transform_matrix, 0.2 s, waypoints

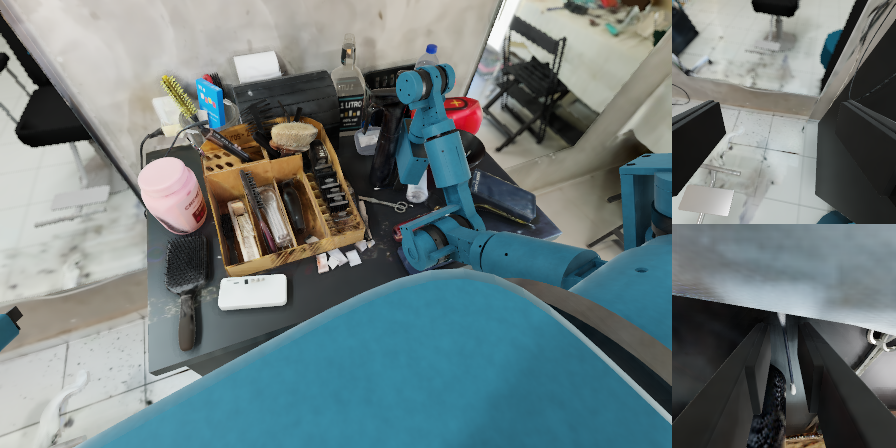R 481 -485 19, 6 9 -99, -87 49 -1, 18. L 544 420 43, 77 -1 -64, -1 -100 1, 72. Base. Head -30 54. Camera 53 -31 650, 50 -31 -81, -50 -87 2
right matrix: -0.489 -0.870 0.060 0.481 -0.865 0.493 0.090 -0.485 -0.108 -0.008 -0.994 0.019; gripper: 0.018
left matrix: 0.643 -0.008 0.766 0.544 0.001 -1.000 -0.011 0.420 0.766 0.008 -0.643 0.043; gripper: 0.072
base: 0.000 0.000 0.000
head: -0.523 0.940

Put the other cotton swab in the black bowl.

right matrix: -0.490 -0.870 0.053 0.481 -0.865 0.493 0.090 -0.485 -0.104 -0.002 -0.995 0.014; gripper: 0.017
left matrix: 0.641 -0.005 0.768 0.544 0.000 -1.000 -0.007 0.420 0.768 0.004 -0.641 0.042
head: -0.521 0.937
